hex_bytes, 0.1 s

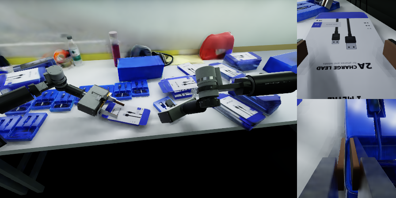R 78 513 449, -35 77 54, 85 1 53, 4. L -142 496 458, 92 30 -25, -26 1 -96, 74. Base. Camera 536, 0 68 73, 100 0 0

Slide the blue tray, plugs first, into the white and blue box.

7667D17828B5804725F81800800800800800800000800800800
